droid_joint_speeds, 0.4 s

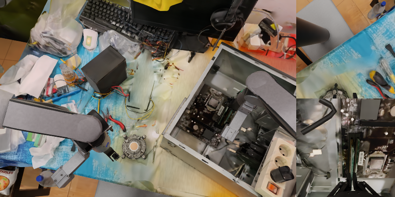R joints 98 47 -127 -79 -19 -31 49, 492 -311 76, 16 -6 -99, 35 94 0, 3. L joints -102 40 123 -126 27 -35 -56, 238 100 109, -3 -6 -100, 55 83 -7, 35. Camera 163 -45 883, 35 7 -93, 20 -98 0

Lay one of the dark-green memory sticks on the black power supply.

[0.26, 0.00, 0.57, 0.08, 0.62, 0.01, 0.24, 1.00, 0.00, 0.00, 0.00, 0.00, 0.00, 0.00, 0.00, 0.49]
